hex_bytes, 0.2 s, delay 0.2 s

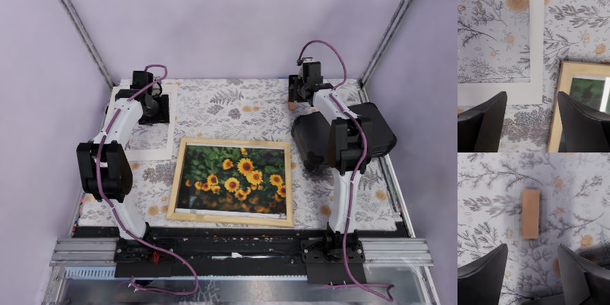R 261 857 763, -3 67 74, 100 1 4, 57. L -275 815 612, 1 86 50, 100 -3 3, 56. Camera 954, -2 86 50, 100 2 0

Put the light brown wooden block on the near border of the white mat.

7C280488A8037EE8065EC80C8067F68008008005D3
